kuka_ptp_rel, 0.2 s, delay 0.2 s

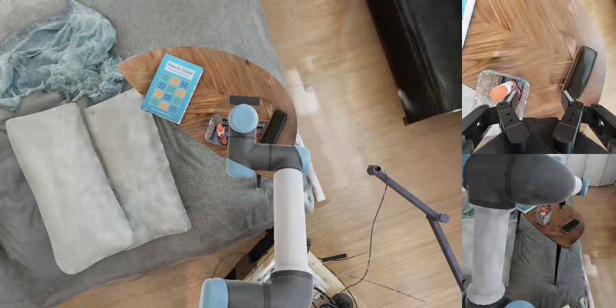R joints -229 -62 90 -124 -91 0, 535 -428 135, 6 -10 -99, -76 -65 2, 65. Camera 401 -231 1361, 8 -8 -99, -71 -70 0

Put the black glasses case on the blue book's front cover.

PTP_REL {A1 -2.25, A2 1.52, A3 1.41, A4 -3.27, A5 0.33, A6 -1.32}
GRIP(81.8)
